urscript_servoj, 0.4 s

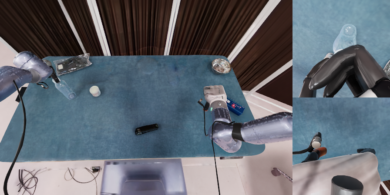R joints 69 -71 -1 -110 8 79 -52, 439 -319 130, 7 -1 -100, 97 -21 7, 73, tips 1 82 133, -7 142 150, -15 76 83, -32 81 78, -49 78 72. L joints -74 -72 -12 -38 -82 40 117, 560 439 170, -2 -26 -97, 79 58 -17, 42, tips 7 89 123, 25 126 144, 24 81 83, 41 86 74, 58 82 68. Camera 146 -1 725, 48 -2 -88, -3 -100 1
servoj([1.2125, -1.2341, -0.0211, -1.9267, 0.1325, 1.3836, -0.9113]) # right
rq_move(59) # right
set_thumb([0.001, 0.082, 0.133]) # right
set_index([-0.007, 0.142, 0.150]) # right
set_middle([-0.015, 0.076, 0.083]) # right
set_ring([-0.032, 0.081, 0.078]) # right
set_little([-0.049, 0.078, 0.072]) # right
servoj([-1.2851, -1.2620, -0.2102, -0.6627, -1.4371, 0.7051, 2.0455]) # left
rq_move(142) # left
set_thumb([0.007, 0.089, 0.123]) # left
set_index([0.025, 0.126, 0.144]) # left
set_middle([0.024, 0.081, 0.083]) # left
set_ring([0.041, 0.086, 0.074]) # left
set_little([0.058, 0.082, 0.068]) # left

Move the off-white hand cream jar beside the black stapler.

rq_move(43) # right
set_thumb([0.001, 0.083, 0.132]) # right
servoj([-1.2927, -1.2277, -0.2227, -0.6873, -1.4524, 0.7189, 2.0733]) # left
rq_move(93) # left
set_thumb([0.007, 0.088, 0.125]) # left
set_index([0.025, 0.129, 0.144]) # left
